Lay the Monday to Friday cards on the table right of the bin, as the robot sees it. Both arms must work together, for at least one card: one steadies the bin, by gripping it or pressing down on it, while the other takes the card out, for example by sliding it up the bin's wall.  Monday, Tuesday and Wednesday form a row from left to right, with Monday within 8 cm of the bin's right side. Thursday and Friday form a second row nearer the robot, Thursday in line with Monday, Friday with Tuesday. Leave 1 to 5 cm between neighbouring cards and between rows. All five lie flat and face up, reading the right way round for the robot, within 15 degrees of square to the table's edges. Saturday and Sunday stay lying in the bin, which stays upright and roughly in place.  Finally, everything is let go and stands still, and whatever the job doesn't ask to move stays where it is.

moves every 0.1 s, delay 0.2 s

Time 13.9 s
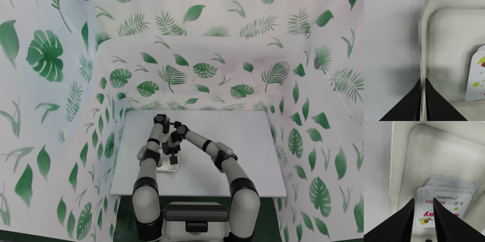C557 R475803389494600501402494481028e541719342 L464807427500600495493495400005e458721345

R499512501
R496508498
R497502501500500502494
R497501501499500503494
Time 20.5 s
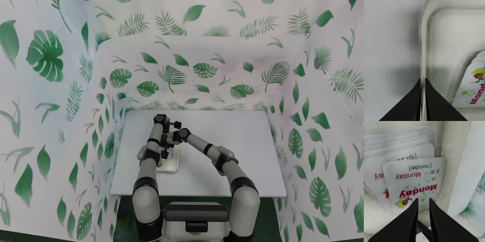C557 R458800403456588518411454506016e542725341 L464807427500600495493495400005e458721345

R498517488
R500508482
R502504480
R507506482
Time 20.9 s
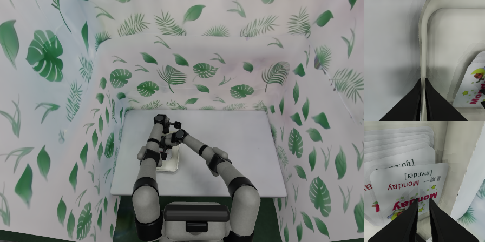C557 R455804402454587517412453504016e537726340 L464807427500600495493495400005e458721345

R509507482
R507507482
R506506482
R505506482
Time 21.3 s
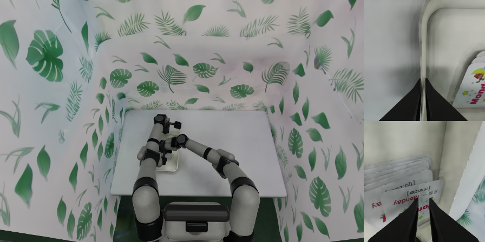C557 R456804395453587517412452503016e545729339 L464807427500600495493495400005e458721345

R504505488
R504505495
R503496498499501498500
R501486497499501497500
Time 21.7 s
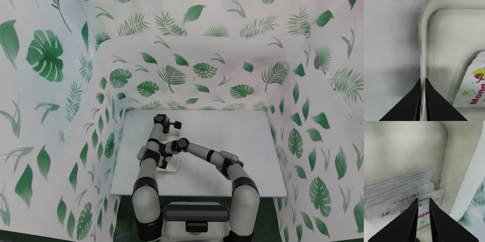C557 R456804390454587517412452503016e550729338 L464807427500600495493495400005e458721345

R511476499500501491500
R521470501501500485500
R517481503501500489500
R508495503501501495500
